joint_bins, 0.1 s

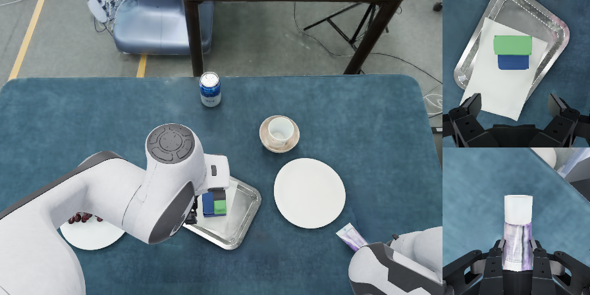R joints -24 -2 -5 -168 0 165 67, 293 -410 65, 0 0 -100, -64 77 0, 27. L joints 9 0 -34 -143 1 143 14, 423 53 155, 0 1 -100, -99 -10 0, 85. Camera 250 -28 882, 38 2 -92, 2 -100 -1

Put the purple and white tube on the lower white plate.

134 132 134 135 130 125 138 0 128 124 129 127 125 126 131 255
